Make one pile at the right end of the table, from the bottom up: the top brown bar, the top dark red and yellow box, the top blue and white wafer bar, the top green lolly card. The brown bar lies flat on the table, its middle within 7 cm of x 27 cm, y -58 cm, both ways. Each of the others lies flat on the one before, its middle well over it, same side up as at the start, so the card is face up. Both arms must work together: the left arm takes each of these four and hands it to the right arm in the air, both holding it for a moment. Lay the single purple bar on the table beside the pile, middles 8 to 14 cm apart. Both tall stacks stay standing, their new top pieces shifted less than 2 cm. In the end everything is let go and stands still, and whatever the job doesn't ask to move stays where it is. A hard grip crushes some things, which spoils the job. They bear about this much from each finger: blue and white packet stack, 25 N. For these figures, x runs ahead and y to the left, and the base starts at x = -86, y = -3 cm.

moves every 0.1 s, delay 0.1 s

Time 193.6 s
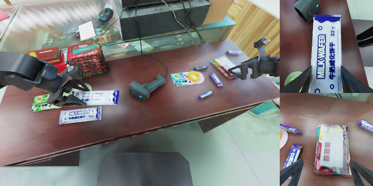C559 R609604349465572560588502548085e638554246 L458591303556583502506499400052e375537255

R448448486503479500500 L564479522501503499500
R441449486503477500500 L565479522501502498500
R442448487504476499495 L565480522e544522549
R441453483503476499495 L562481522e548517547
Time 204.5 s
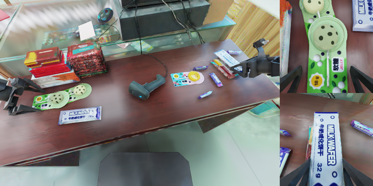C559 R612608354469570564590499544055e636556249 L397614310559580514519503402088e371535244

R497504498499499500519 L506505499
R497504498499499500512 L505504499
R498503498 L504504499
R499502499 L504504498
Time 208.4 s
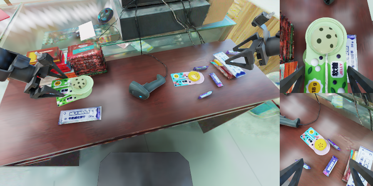C559 R580578339444572540560502580085e640547251 L435592315558581509517499401077e372533250

R432453482503475501507e485504536 L574480505500506498500
R433454480504475501505e483500540 L574481505500506498500
R435462482504475502507 L573481505499506499500
R438471482503474500505 L573480506499506499500
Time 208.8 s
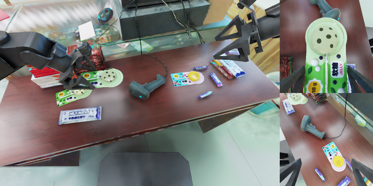C559 R553561330432571517526502596094e633547266 L466586319558581505512498401077e382541268

R449496489502478501506 L572480507500506499500
R460514494502482501500e481499529 L571481506500505499500e545518545
R479522501499491499500e490495517 L567483505499505499500e547515542
R490516503500494498500 L566483505499504498500
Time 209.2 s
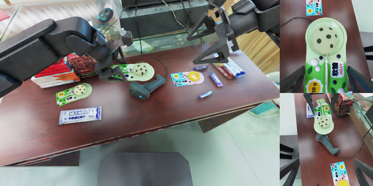C559 R535565325429570498499502600099e625548277 L495581322557582500505497400077e398547286

R496502505 L550484510499502499500
R499498505 L539490510
R499496503e502491503 L525496508499501501500
R499496503e503490503 L516496506
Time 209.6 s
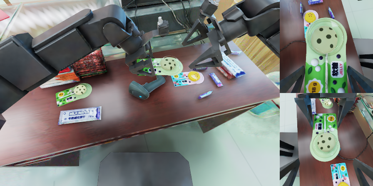C559 R535566326428569497498502600099e624548279 L514576324558581498502496400077e413549297

R502497503 L505497505e504489507
R502496503 L498499504e498490503
R502496503 L494500504
R501497502 L495500503
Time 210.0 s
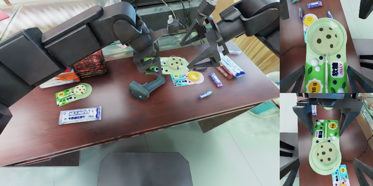C559 R534566326429570497497501600099e624546280 L516576325558582498501497400077e416547299

R501498502 L495500503
L496499502
L496499503
L497500502
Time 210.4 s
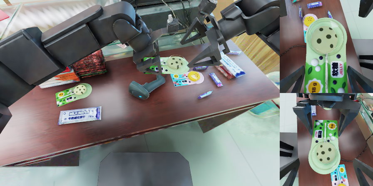C559 R534565326429570498497500600099e624546280 L516575325558582498502496400077e416547299

L498501501
hold
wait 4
R498506499
R495511498500501500500
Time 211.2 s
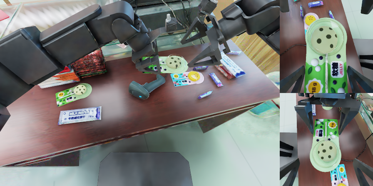C559 R534565327429570499498499600099e624546280 L515575326558582498502496400077e415547299

R491517496
R488522493
R488523493
R485519494 Le498492502
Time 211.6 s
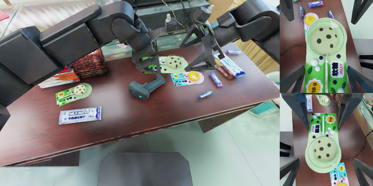C559 R534571327430572501500499600099e624548279 L515575325558582498502496400077e415546299

R488515496 Le498491502
R491512497 L498499502
R493508497 L501497501
R494506497 L502498500
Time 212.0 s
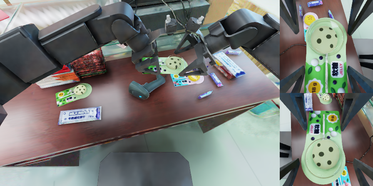C559 R531576327430572500499499600099e622552279 L515576325557582498502496400077e415545300

R495503497 L502499500
R495502497
R495501498499500501495
R495501497499500501495
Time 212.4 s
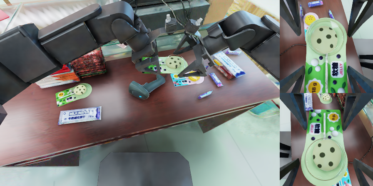C559 R531577326430572500499499600098e622552279 L515576326557582498502496400077e415545300

R495501497499500502490
R496501497499499501490
R498501498500500500490
R499499499500500500490
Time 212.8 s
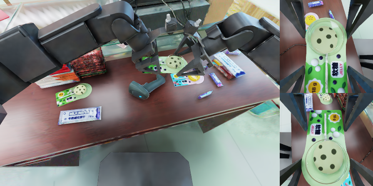C559 R530578326430571499499500600082e621553279 L515576326557582498503496400077e415544300

R499499499500500500490
R499499499500500500495
R499499499500500500495
R500500500500500500495
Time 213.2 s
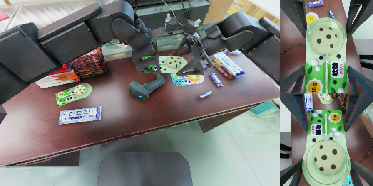C559 R530578326430571500500500600082e621553279 L515576326557582498503496400077e415544300

R500500500500500500505
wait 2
L500500500499500500523
L500500500499500500523
L499500500500500500517
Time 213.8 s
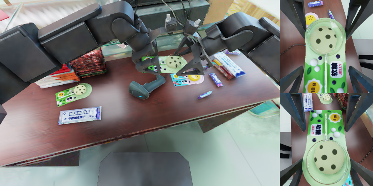C559 R530578326430571500500500600082e621553279 L515576325558582498502496400090e415544300

hold
hold
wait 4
R507500500 L497495501
R513500500 L494491501
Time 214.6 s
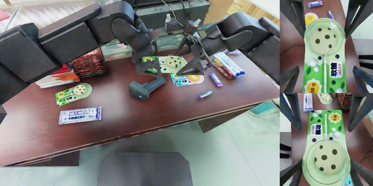C559 R530577326430571499499500600082e622553278 L515576325558582497502496400099e414543300

R528501503500503500500 L486482501
R542503507500506500500 L479475502
R559508515499514499500 L466476503
R566511521498520499500 L458482501e465480482
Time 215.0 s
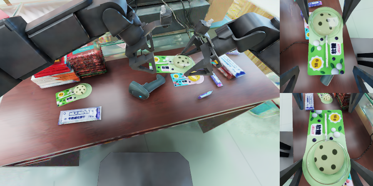C559 R541577327428569503504499600082e627551272 L508568325558582497501495400099e409540297

R573515524499526498500 L457492501e465483479
R576515527499529498500 L461497501
R576515525498529498500 L475501497
R577515527499529498500 L483502497
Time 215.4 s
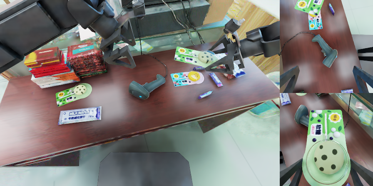C559 R563581335432569524534500594082e635549261 L495566326557582499502497400099e399535292

R576519525499529499500 L491501498
R576523524498530499500 L496500498
R570530520498529498500 L499501498
R565534518499527498500 L500501498
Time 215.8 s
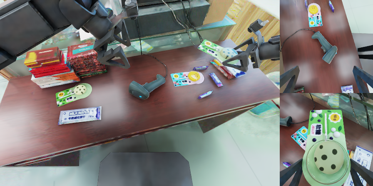C559 R592589348449569551571500570082e639547251 L492566326557582498502497400099e397534290

R551535512498522499500e497514491 L499501498e498495499
R542534510498519499500e495517494 L499501498e498494499
R527524508499514501500 L497501498
R515521503498509501500 L500499500
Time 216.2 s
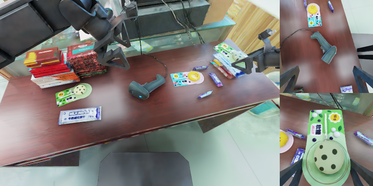C559 R608599352464570562586499551082e639550248 L491567325558582498502496400099e396533290

R511510502499505500500
R508505500
R505502500
R504502500
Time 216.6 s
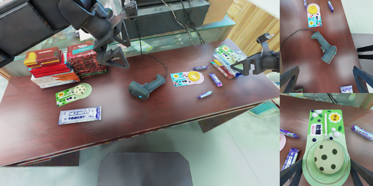C559 R610602353467571563589500546082e638552248 L491566325558582498502496400099e396533290

R504503500
R504503500
R503502500
R502501500
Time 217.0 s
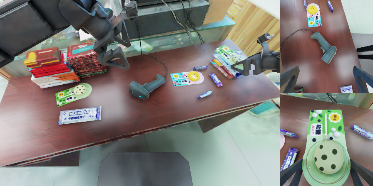C559 R611603353468571563589500546082e638552248 L491566325558582498502496400099e396533290

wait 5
R501506499
R501512498
R501516497
R500517496
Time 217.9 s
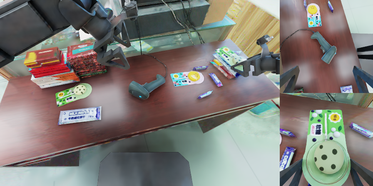C559 R612605353468570563589500545082e638553248 L491566325558582498502496400099e396533290

R500514497
R500512497
R499508498
R499506498
